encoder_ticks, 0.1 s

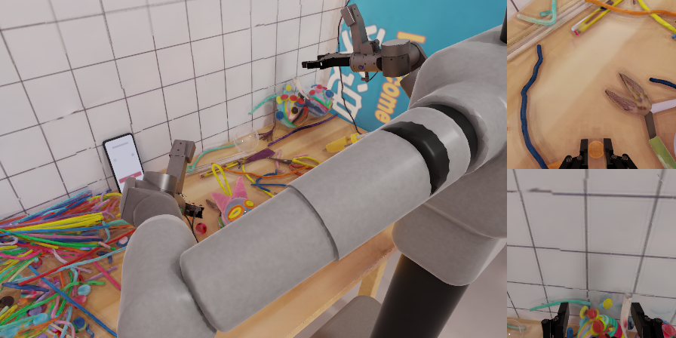R joints 11 10 2 -116 4 51 9, 574 -238 254, 95 13 -28, 13 -99 0, 70. L joints -33 69 57 -93 -47 24 -28, 462 283 23, 43 -49 -76, -75 -66 0, 17. Camera -137 569 645, 62 -50 -60, -63 -78 0
2171,2158,2076,733,2094,2626,2153,70,1676,2837,2698,988,1517,2322,1728,17

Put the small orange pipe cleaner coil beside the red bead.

2171,2158,2076,733,2094,2626,2153,70,1680,2826,2702,997,1522,2316,1733,30
